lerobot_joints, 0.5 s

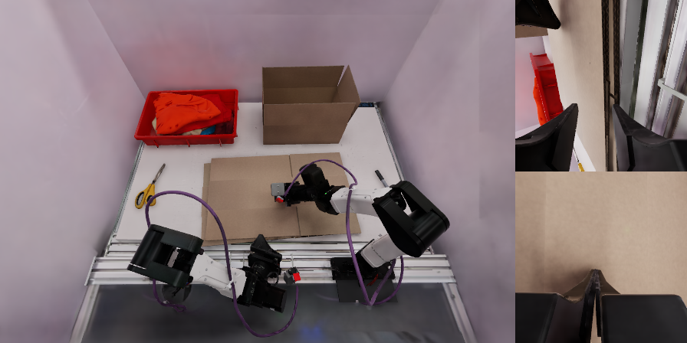R joints 35 90 32 18 -32 -54, 261 -38 36, 22 80 -55, 91 4 42, 0. L joints -106 100 40 -15 -64 6, 79 29 41, 83 -36 -42, -46 0 -89, 39. Camera -122 25 855, 51 2 -86, 0 -100 -2
{"right_j1.pos": 35.3, "right_j2.pos": 90.1, "right_j3.pos": 32.0, "right_j4.pos": 18.1, "right_j5.pos": -31.7, "right_j6.pos": -54.4, "right_grip.pos": 0, "left_j1.pos": -106.3, "left_j2.pos": 99.9, "left_j3.pos": 39.5, "left_j4.pos": -15.3, "left_j5.pos": -63.9, "left_j6.pos": 5.8, "left_grip.pos": 48}

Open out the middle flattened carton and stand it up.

{"right_j1.pos": 35.3, "right_j2.pos": 91.1, "right_j3.pos": 31.8, "right_j4.pos": 17.7, "right_j5.pos": -31.6, "right_j6.pos": -53.9, "right_grip.pos": 0, "left_j1.pos": -101.6, "left_j2.pos": 98.3, "left_j3.pos": 35.5, "left_j4.pos": -4.2, "left_j5.pos": -62.2, "left_j6.pos": 15.2, "left_grip.pos": 48}
